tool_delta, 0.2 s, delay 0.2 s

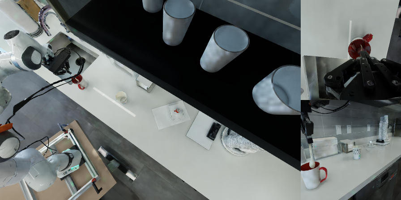R -585 750 443, 10 99 3, -49 7 -87, 3. Camera 982, 0 95 30, 100 0 0

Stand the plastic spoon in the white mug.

R496503549503500500497
